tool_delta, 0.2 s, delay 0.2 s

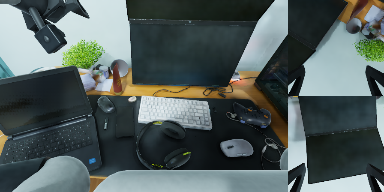R 309 112 179, -14 36 92, -99 -13 -10, 89. L -191 130 409, 33 66 68, -86 51 -8, 89. Base. Camera 533, 0 70 72, 100 0 0

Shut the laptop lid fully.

R500500500500500500499 L482574588490522505499
